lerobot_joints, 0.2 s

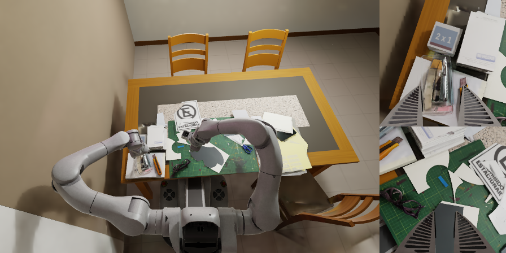R joints 41 -10 -135 -103 124 -39 -11, 495 16 115, 26 12 -96, 89 -42 19, 40. L joints -64 67 166 -123 -161 19 56, 436 337 124, 20 9 -98, 36 -93 -1, 80. Camera -114 38 1359, 52 0 -85, 0 -100 0
{"right_j1.pos": 41.1, "right_j2.pos": -9.6, "right_j3.pos": -135.1, "right_j4.pos": -103.5, "right_j5.pos": 123.9, "right_j6.pos": -38.8, "right_j7.pos": -10.8, "right_grip.pos": 33, "left_j1.pos": -63.8, "left_j2.pos": 67.4, "left_j3.pos": 166.1, "left_j4.pos": -122.8, "left_j5.pos": -160.9, "left_j6.pos": 19.0, "left_j7.pos": 56.4, "left_grip.pos": 67}

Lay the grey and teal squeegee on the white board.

{"right_j1.pos": 39.5, "right_j2.pos": -8.5, "right_j3.pos": -139.6, "right_j4.pos": -94.1, "right_j5.pos": 102.8, "right_j6.pos": -43.4, "right_j7.pos": 10.9, "right_grip.pos": 35, "left_j1.pos": -61.0, "left_j2.pos": 69.0, "left_j3.pos": 167.8, "left_j4.pos": -127.7, "left_j5.pos": -155.8, "left_j6.pos": 11.9, "left_j7.pos": 55.2, "left_grip.pos": 61}
